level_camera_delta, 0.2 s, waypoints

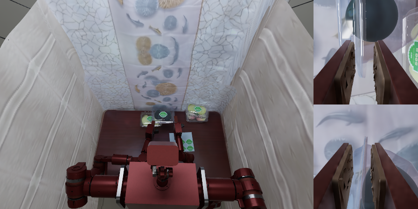R 113 1183 642, -8 -4 100, 1 100 4, 12. L -50 1180 601, 21 21 96, -5 98 -20, 12. Camera 1373, -2 84 54, 100 2 0

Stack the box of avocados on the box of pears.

R487497507500497500496 L489498503500497500496
